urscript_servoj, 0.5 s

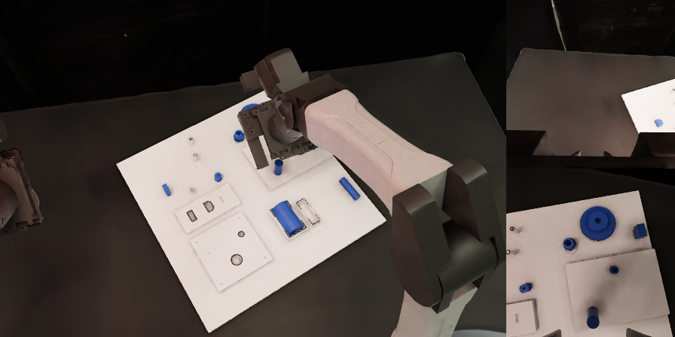R joints 13 106 84 -43 1 5, 396 -156 85, 42 7 -91, 15 -99 -1, 74. L joints -1 72 72 -41 -1 0, 339 246 220, 75 1 -66, 0 -100 -1, 26. Camera -4 -3 809, 47 -12 -87, -25 -97 0
servoj([0.2351, 1.8507, 1.4722, -0.7529, 0.0252, 0.0829]) # right
rq_move(0) # right
servoj([-0.0185, 1.2622, 1.2487, -0.7079, -0.0157, -0.0021]) # left
rq_move(164) # left

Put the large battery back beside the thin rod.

servoj([0.3177, 1.7175, 1.3689, -0.9207, 0.2469, 0.8955]) # right
rq_move(1) # right
rq_move(165) # left
